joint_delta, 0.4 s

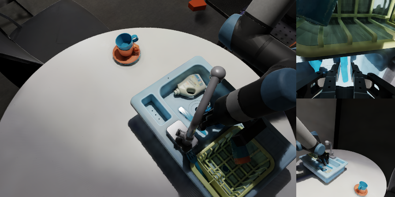R joints -178 -57 107 -152 -112 -83, 630 68 67, 21 -37 -91, 96 -7 25, 22. Camera 925 178 753, -30 -34 -89, -75 67 0

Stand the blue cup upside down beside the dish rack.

R520394560539499542504
